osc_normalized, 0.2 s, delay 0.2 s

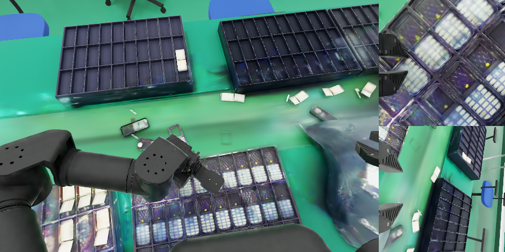R 262 -445 269, 73 32 -60, 38 -93 -3, 52. L 268 38 46, -2 1 -100, -71 70 2, 21. Camera 155 36 782, 39 -5 -92, -14 -99 0

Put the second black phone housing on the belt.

[0.000, 0.000, 0.000, 0.000, 0.000, 0.000, 0.03, 0.004, -0.006, 0.053, -0.011, -0.003, 0.004, 0.32]
